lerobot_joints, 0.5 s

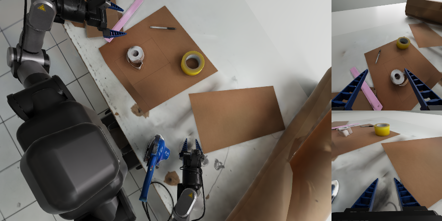R joints 7 -69 11 -114 72 -32 27, 353 -207 25, 48 68 -56, 81 -58 0, 46. L joints 16 52 54 -121 -86 -77 -67, 345 412 222, 76 -32 -57, -38 -92 1, 101. Camera 285 -51 933, 4 6 -100, 86 -51 0
{"right_j1.pos": 7.3, "right_j2.pos": -68.7, "right_j3.pos": 11.3, "right_j4.pos": -113.7, "right_j5.pos": 72.4, "right_j6.pos": -32.1, "right_j7.pos": 27.3, "right_grip.pos": 45, "left_j1.pos": 15.9, "left_j2.pos": 52.2, "left_j3.pos": 54.2, "left_j4.pos": -120.7, "left_j5.pos": -85.6, "left_j6.pos": -77.3, "left_j7.pos": -66.6, "left_grip.pos": 100}

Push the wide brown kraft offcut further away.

{"right_j1.pos": 3.7, "right_j2.pos": -65.8, "right_j3.pos": 13.7, "right_j4.pos": -109.4, "right_j5.pos": 72.7, "right_j6.pos": -33.5, "right_j7.pos": 25.6, "right_grip.pos": 46, "left_j1.pos": 15.9, "left_j2.pos": 52.2, "left_j3.pos": 54.2, "left_j4.pos": -120.7, "left_j5.pos": -85.6, "left_j6.pos": -77.3, "left_j7.pos": -66.6, "left_grip.pos": 100}
